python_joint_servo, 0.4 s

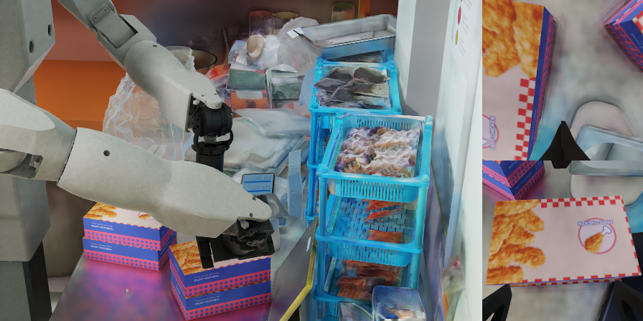R joints -37 -42 58 59 -10 25 77, 552 -254 150, -27 64 -72, 92 39 1, 90. L joints 33 11 -64 -75 -50 -3 79, 491 -107 140, -5 -12 -99, -58 81 -7, 0. Camera 685 -1462 938, -8 89 -44, 100 9 0
right.servo_j([-0.642, -0.737, 1.007, 1.024, -0.166, 0.434, 1.351])
right.gripper.move(0.090)
left.servo_j([0.574, 0.196, -1.111, -1.308, -0.873, -0.046, 1.385])
left.gripper.move(0.000)

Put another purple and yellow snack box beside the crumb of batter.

right.servo_j([-0.678, -0.698, 1.016, 0.944, -0.163, 0.493, 1.400])
left.servo_j([0.578, 0.177, -1.106, -1.284, -0.878, -0.014, 1.371])
